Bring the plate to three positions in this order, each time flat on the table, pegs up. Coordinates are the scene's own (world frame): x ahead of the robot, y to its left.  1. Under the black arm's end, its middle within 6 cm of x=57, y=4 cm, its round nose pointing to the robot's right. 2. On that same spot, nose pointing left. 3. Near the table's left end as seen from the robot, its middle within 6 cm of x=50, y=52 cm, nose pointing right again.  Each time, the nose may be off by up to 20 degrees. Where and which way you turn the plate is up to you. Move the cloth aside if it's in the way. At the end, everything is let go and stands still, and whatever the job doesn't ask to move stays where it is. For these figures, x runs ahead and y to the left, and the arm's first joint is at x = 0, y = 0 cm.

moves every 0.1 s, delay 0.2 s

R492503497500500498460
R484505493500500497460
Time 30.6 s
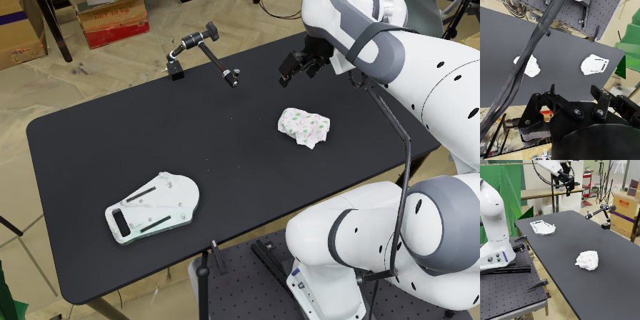C557 R536674419469595501423475442084e578602300

R469511487500500495460
R457515483500501494465
R442520478501502494474
R431524474501502495483
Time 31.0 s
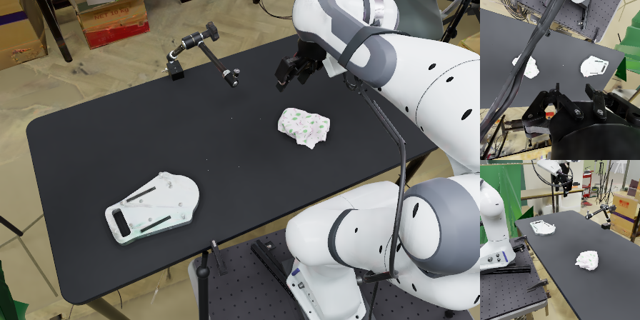C557 R531677416473596499422478441055e577602300

R426528471501503496492
R425530470501503496500
R426532471501504496500
R426534473500504495500
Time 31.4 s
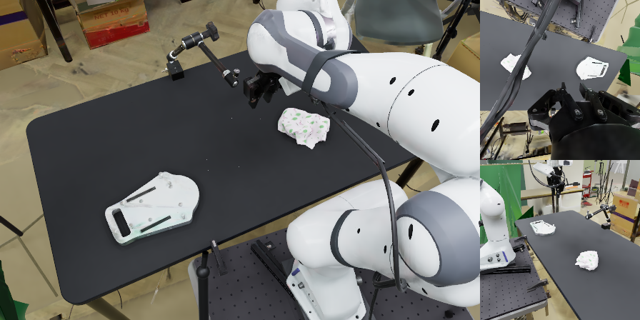C557 R510685408480598499421483441038e575601301

R425536474500504495500
R425537475499504495500
R424539475499504496500
R423539475499505496500
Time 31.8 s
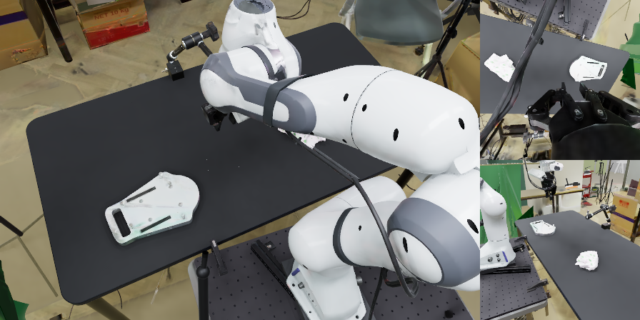C557 R490694398486599501419489443038e570599306

R422538476498505496500
R420538476498504496500
R419540477498504496500
R419542478498503495500
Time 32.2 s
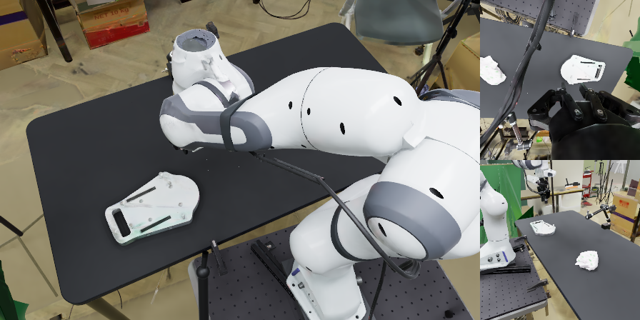C557 R470706388491600501416493446038e560596316

R419545479498503495500
R419547479498503495500
R419550479498502496500
R419552478497502497500
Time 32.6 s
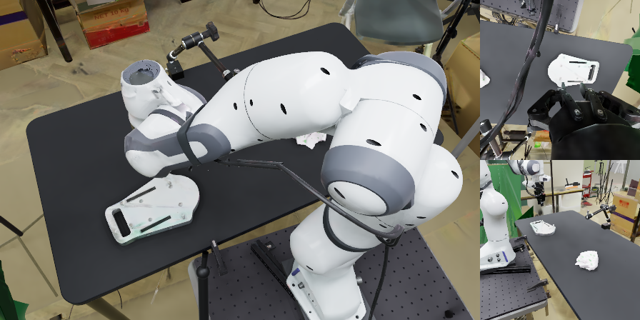C557 R450718380497600502415499447038e545596331

R421556478497502499500
R422559479497502500500
R430559482
R438557486
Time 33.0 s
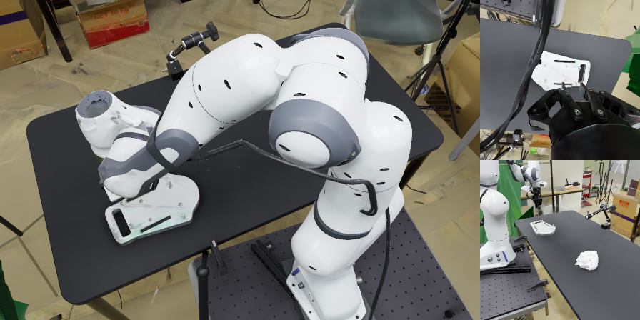C557 R431732372500600501415501448038e528602347

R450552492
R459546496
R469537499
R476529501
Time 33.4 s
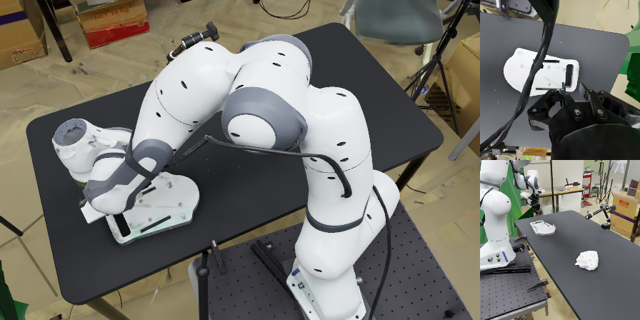C557 R418748366501600498415500448038e514612357

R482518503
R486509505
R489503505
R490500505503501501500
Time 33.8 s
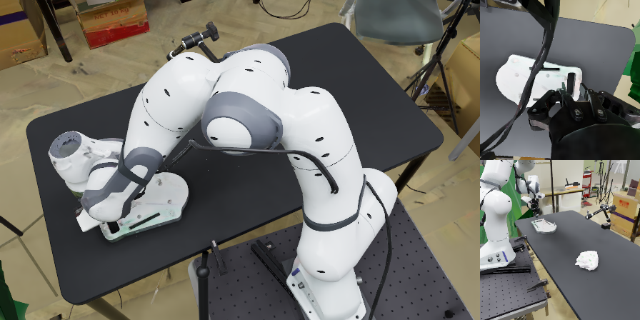C557 R414755365501600497414500448038e508618359

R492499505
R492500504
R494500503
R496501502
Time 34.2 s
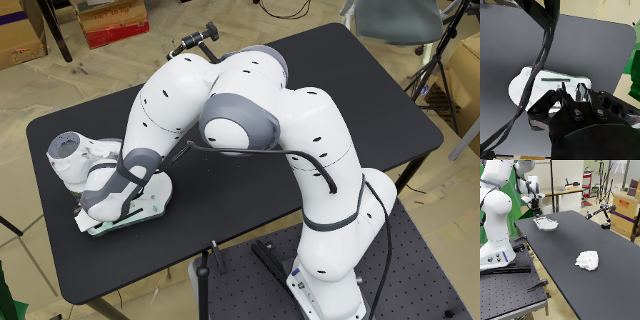C557 R413755366500600499414500449038e507619359

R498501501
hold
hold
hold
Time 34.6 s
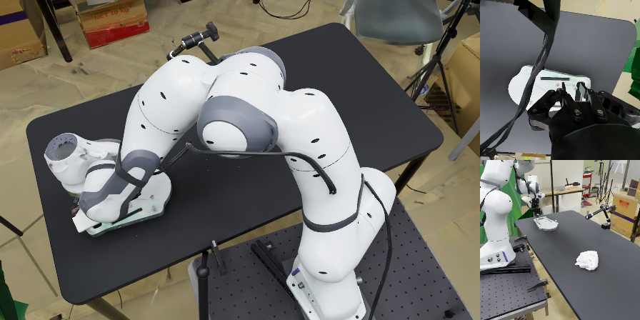C557 R412755367500600500414500449038e506619359

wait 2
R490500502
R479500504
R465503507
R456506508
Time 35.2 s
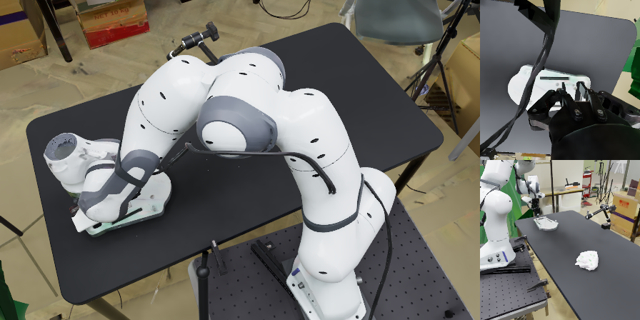C557 R409755367499600500414499449038e505621359

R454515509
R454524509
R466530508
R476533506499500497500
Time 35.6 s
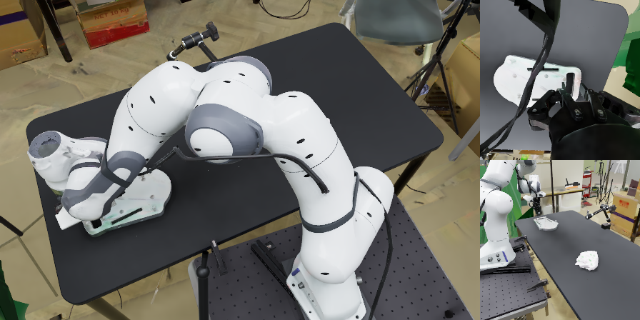C557 R397757369498600501414498449038e499628360

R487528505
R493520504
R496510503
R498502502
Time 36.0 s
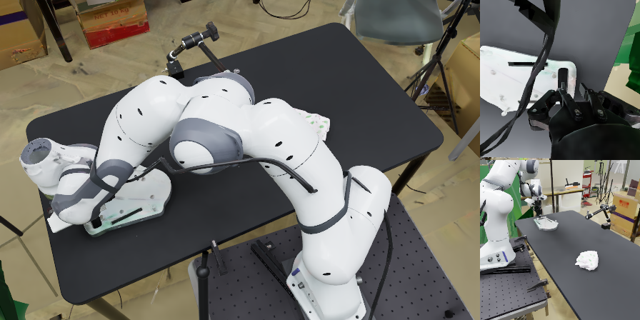C557 R391766370498600500413499450038e493637361

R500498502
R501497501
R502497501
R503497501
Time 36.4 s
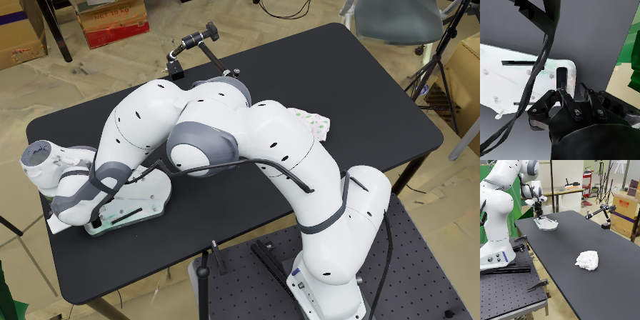C557 R390767370498600500413498450038e492639361

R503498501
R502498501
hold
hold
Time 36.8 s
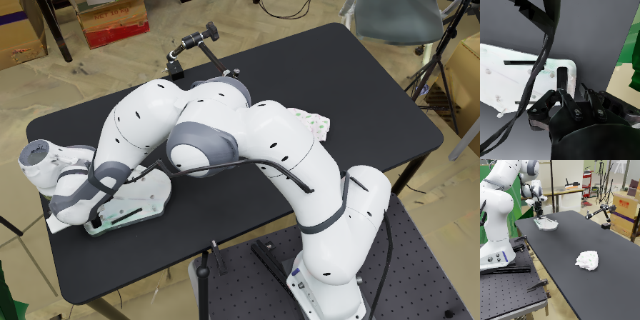C557 R391767370500600500413500450038e492639361

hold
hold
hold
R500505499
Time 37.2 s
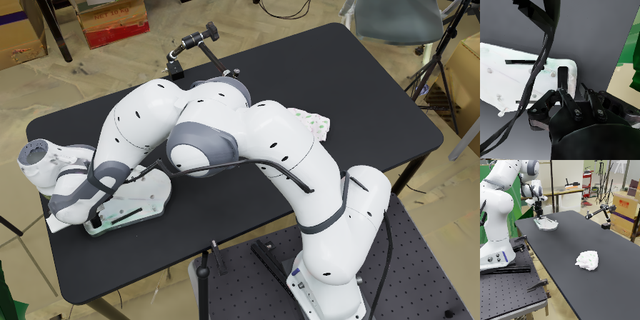C557 R391767371500600500414500450038e492639361

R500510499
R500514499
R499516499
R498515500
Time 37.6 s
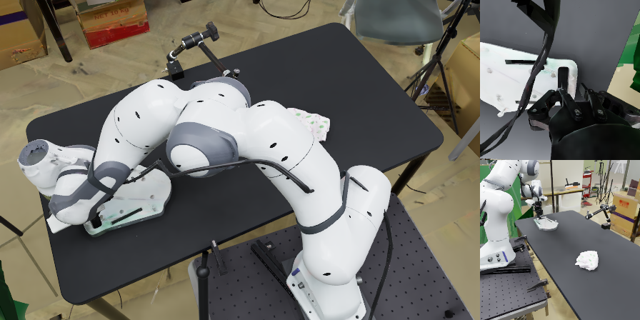C557 R392768370501600500414501449038e491639361

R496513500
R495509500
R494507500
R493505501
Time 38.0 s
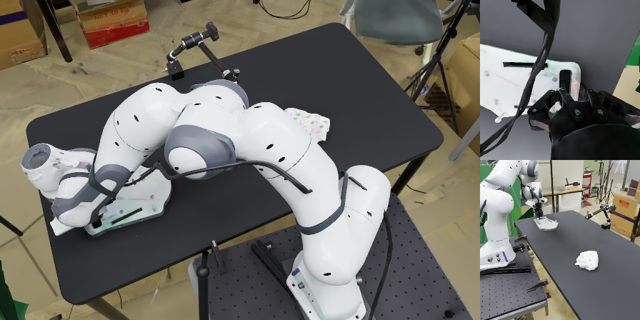C557 R393772370503600500414502449038e491641361

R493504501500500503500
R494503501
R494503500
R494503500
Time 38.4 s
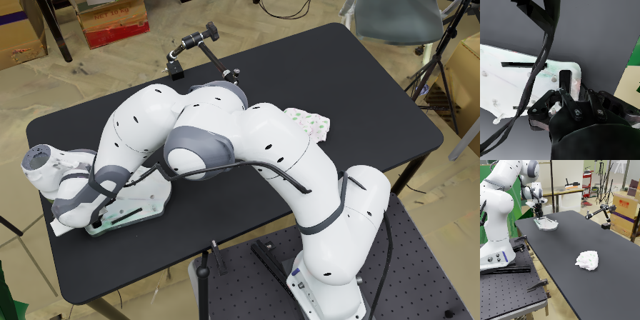C557 R392772370503600500414502449038e490642361

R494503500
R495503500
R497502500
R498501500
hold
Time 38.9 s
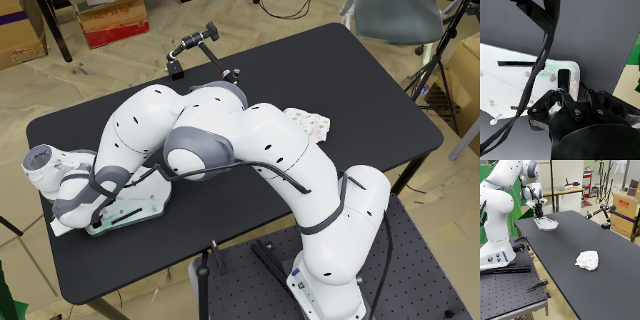C557 R391773370501600500414500449038e490642361

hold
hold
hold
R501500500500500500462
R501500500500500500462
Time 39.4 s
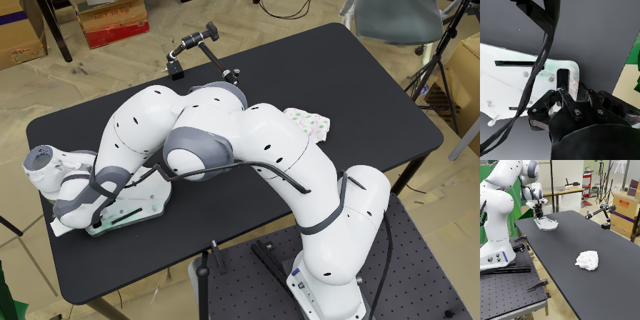C557 R391773370500600500414500449038e490642361

R501500500500500500464
R501500500500500500473
R501501499500500500479
R501501499500500500478
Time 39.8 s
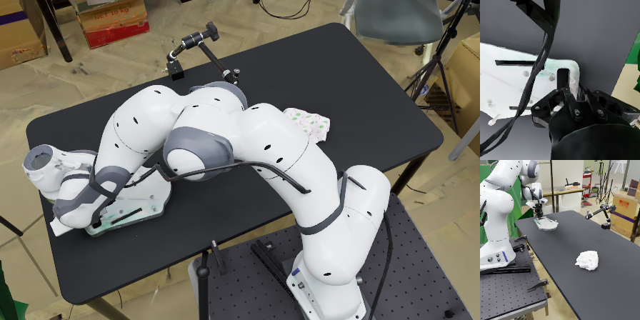C557 R391773370500600500414500449022e490642361

R501500499500500500478
R501501499
R501501499
R501500499
R501500499
R501492499
R501483499
R505478503
R509472506
R518471513
R526470520
R537470531
R546471538
R554471543
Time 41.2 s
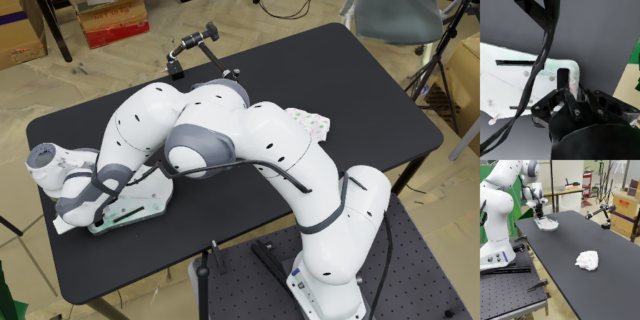C557 R394772373500600500414500449022e492640363

R559472545
R561473545
R562473544
R561473543
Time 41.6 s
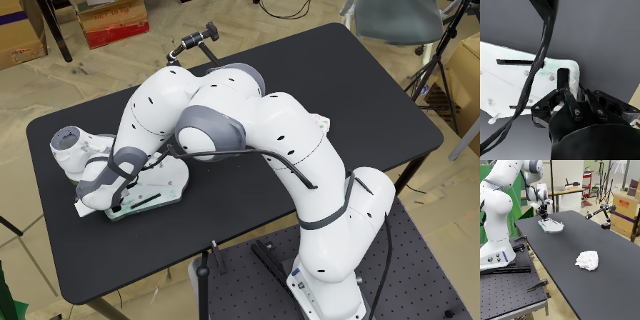C557 R407772387500600499414500449022e499634368

R560474542
R560474542
R559474542
R558475542500501500490
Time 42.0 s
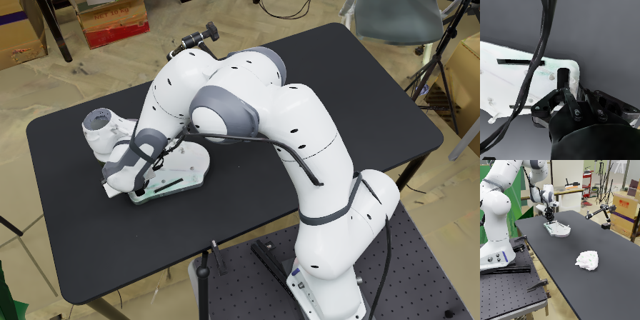C557 R423772400500600499414500449022e506629373

R558475542
R557475542
R556476541
R555476541
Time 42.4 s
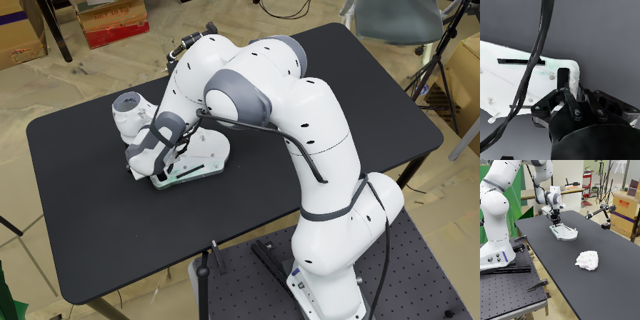C557 R439772413501600498413500450022e514625377

R555476541
R552477539
R548477537
R541477532
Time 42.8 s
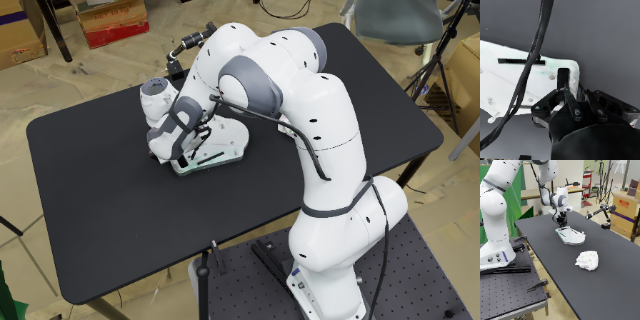C557 R454772426501600498413500450022e521623381

R535477527
R527478521
R522480517
R514481511
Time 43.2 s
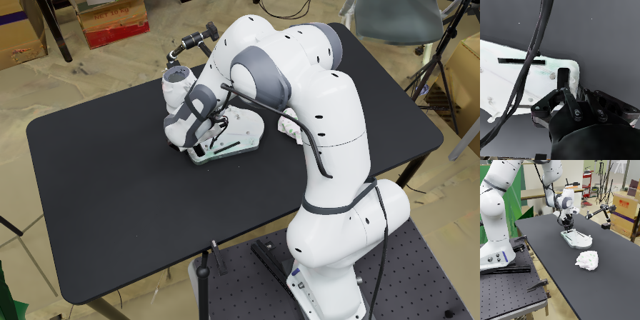C557 R465772435501600498413500450022e526623384

R509482506
R505482503
R503482502
R503482502
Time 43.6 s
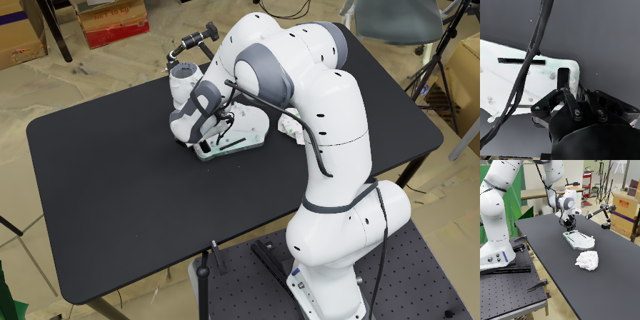C557 R468772437501600498413500450022e527623384

R503482502
R503485502
R503488502
R503493501
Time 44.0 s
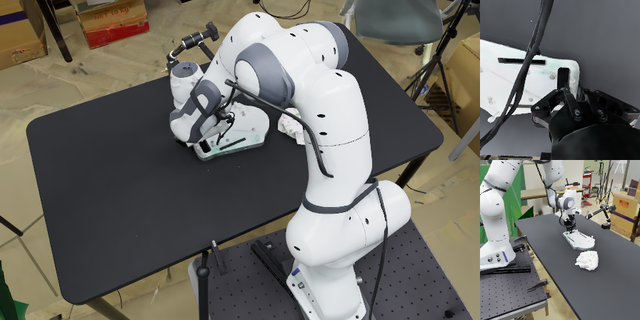C557 R468770437500600498413499450022e527622384

R502498501
R501502501
R501504501
R501507501
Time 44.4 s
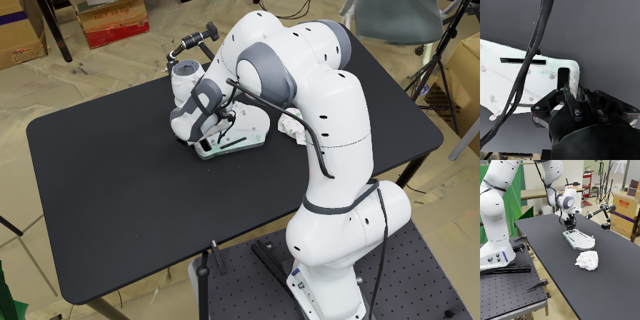C557 R468769437500600499413500450022e528621383

R501511501
R501510501
R501510501
R500509501
R499509501
R499509502
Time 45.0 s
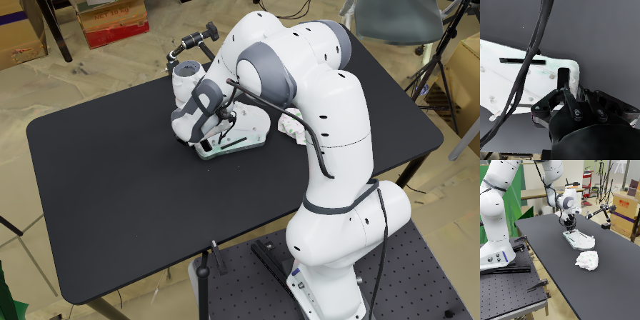C557 R469770437500600499414499450022e528621383

R499509502
R499508502
R498505502
R498503503
R497501503
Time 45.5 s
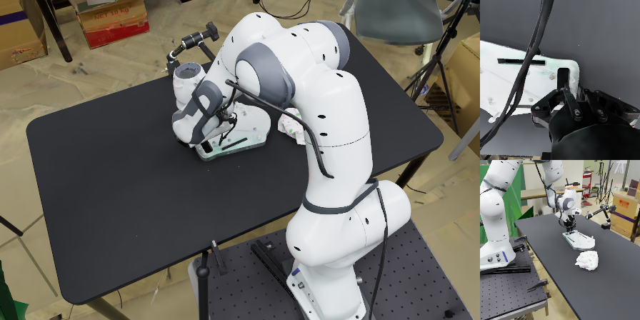C557 R469771437500600499413499450022e528622384

R497501503
R497501503
R498501502
R498501501
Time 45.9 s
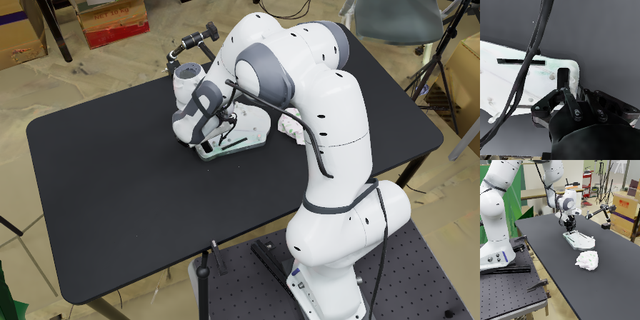C557 R469771438500600499413499450022e527622384

hold
hold
hold
R500501499
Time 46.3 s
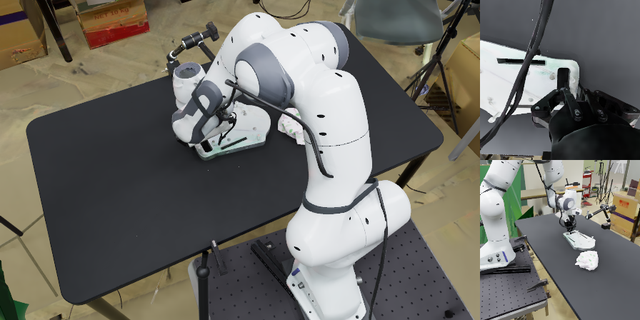C557 R469771438500600500413500451022e527622384

R500501498
R500501498
R500501498
R500501498
R500501498
R500501499500500500516
R500501500500500500516
R500501500500500500516
R501501500500500500510
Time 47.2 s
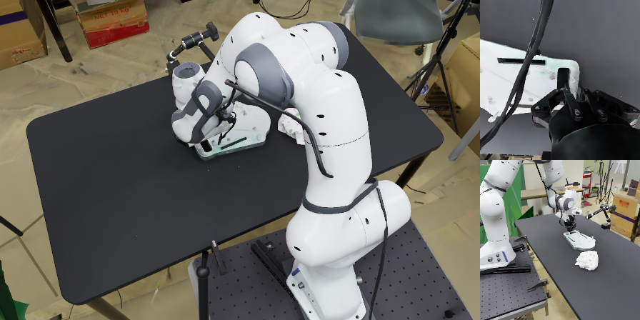C557 R468771438500600500413500450028e527622384

R504502499
R506503499
R506503499
R504502499
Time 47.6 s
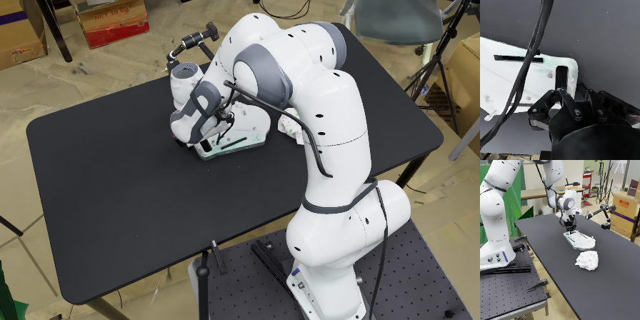C557 R468772439500600500414500450038e527623384

R502501498
R502500499
hold
hold
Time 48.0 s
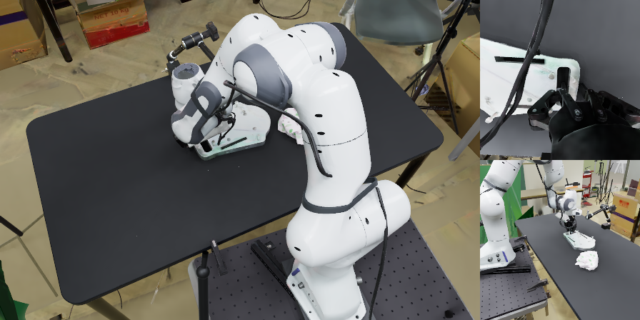C557 R468773439501600500413500450038e527623385

hold
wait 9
R500499499500500500462
R501499499500500500462
R500499498500500500464
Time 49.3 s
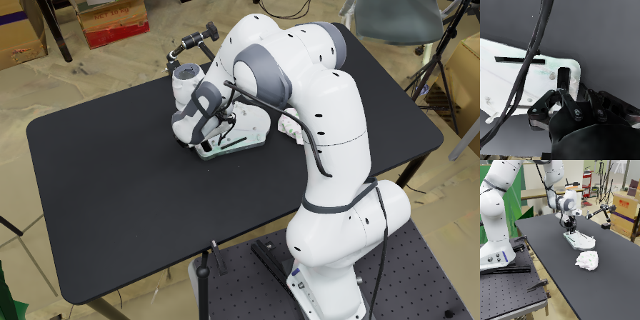C557 R468773439500600500413500450036e527623385

R500500497499500500473
R501500497499500500479
R501500497499500500479
R501500497499500500479
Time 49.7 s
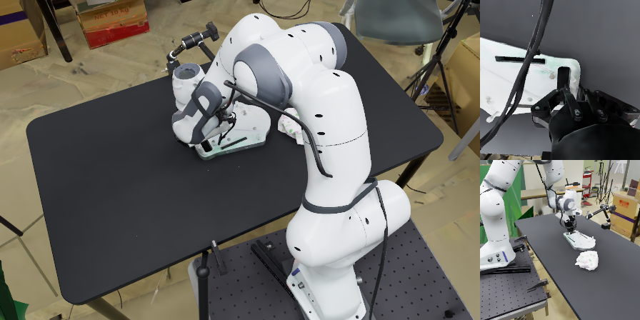C557 R468772439500600500414500450022e527623384

R501500497
R501500497
R501500497
R501500497
R501493497
R501485497
R502482496499498500490
R503479495500496500490
R505479493500490500490
R507478492501486500490
R511477490501479500490
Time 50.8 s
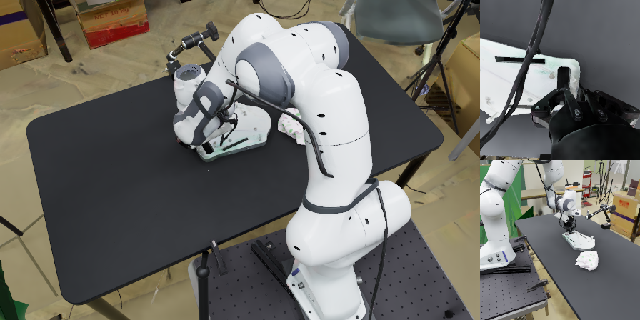C557 R470772436500600498416499446022e528622384

R514477490502473501490
R519476492503467501490
R522477494504463502490
R525478498505461503490
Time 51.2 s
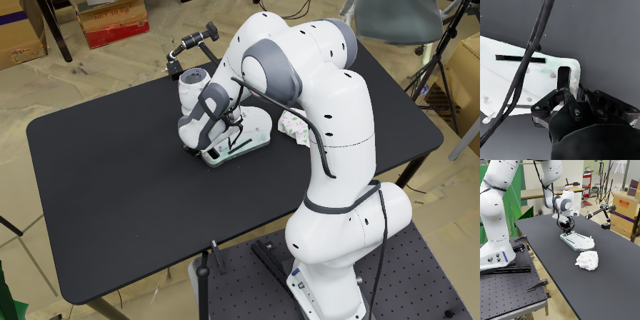C557 R476772428502600495429498430022e532618382

R526480500505460503490
R527482503505459504490
R528483506505459504490
R528484510505459504490
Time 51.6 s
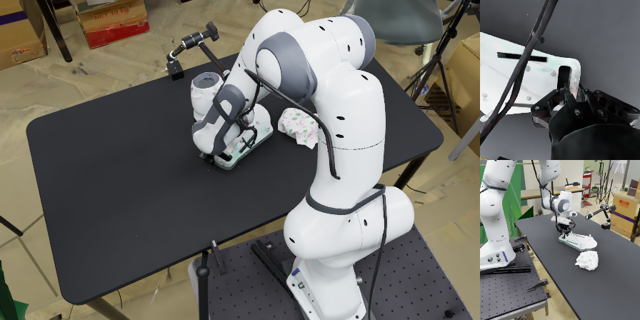C557 R487771423503600494459496409022e538615381

R528484513506459504490
R528485517506459504490
R528486520506458503490
R527486524505458503490
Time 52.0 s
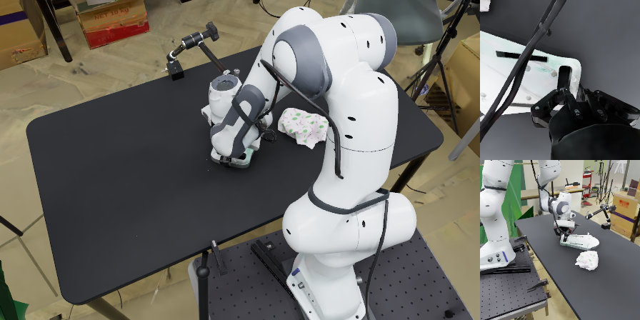C557 R499771422502600495495495400023e546612380

R526487528505458503490
R524487532505459503490
R524488535505459503490
R522488538505459503490
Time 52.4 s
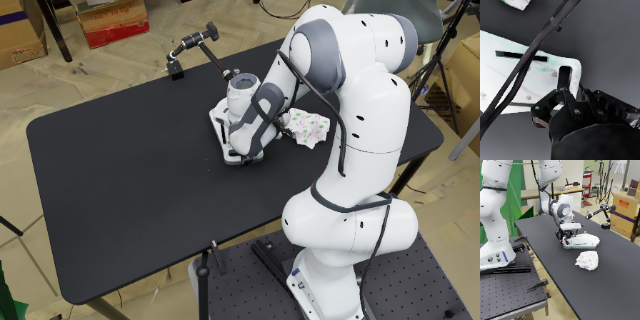C557 R511770425502600495533495406023e553611381

R521489540504459502490
R519490544504459502490
R516491549504459501490
R512492555504459501490
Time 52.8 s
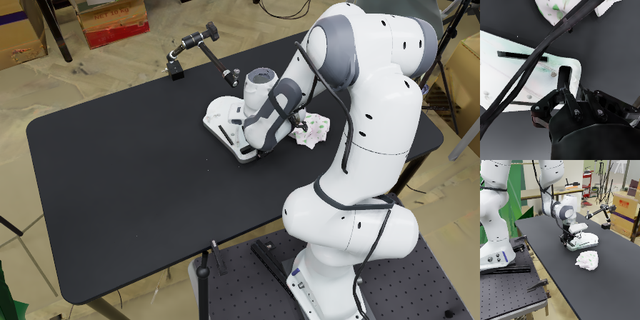C557 R521770430501600496566497425022e560612381

R510492559504459501490
R507492562504459502490
R505492563503459502490
R502493565503460502490
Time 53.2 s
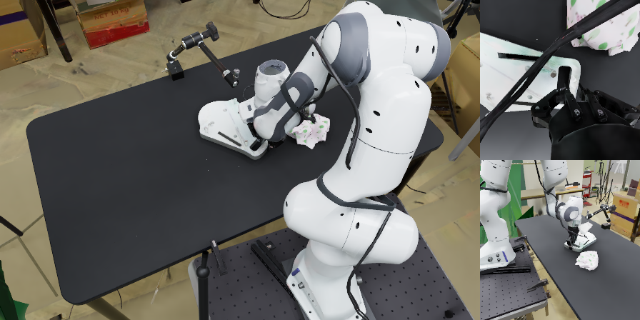C557 R527769439501600497590498456022e567614383

R499492567504460501490
R495492565504463501490
R493492563504465501490
R492491557504470501490
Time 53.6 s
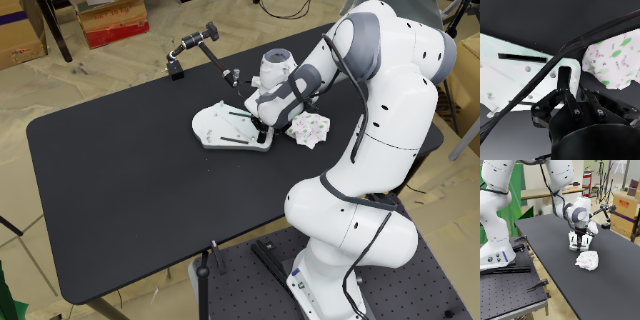C557 R530770450501600497600499493022e572619387

R492491553503473501490
R493491547503479501490
R493490542503483501490e517520511
R495490535503489501490e515516508
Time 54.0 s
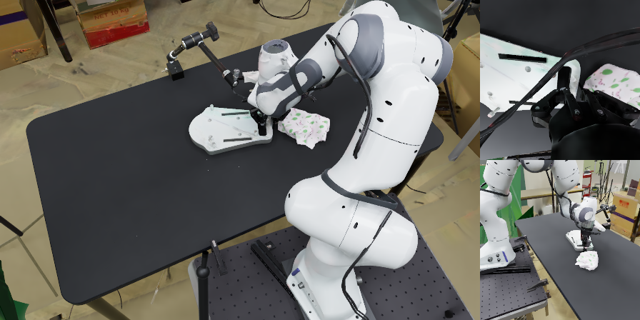C557 R529770459501600497598500521022e574624391

R496490530503493501490
R498490526503496501490
R498489524503498500490
R498490523503499499490
